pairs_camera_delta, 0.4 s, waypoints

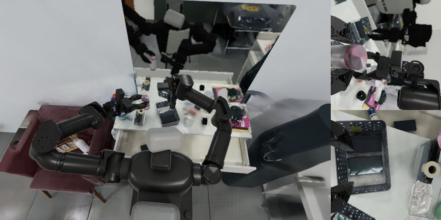R 29 -39 1234, -22 56 80, -18 -83 53, 64. L -123 -67 1073, 77 -29 57, 59 68 -44, 46. Camera 1129, 1 -55 -84

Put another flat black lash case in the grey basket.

R: position x=+160 y=+22 z=+55 rotation rx=+0.2 ry=+11.2 rz=+31.6 grip=-1 | L: position x=+0 y=+0 z=+0 grip=-11
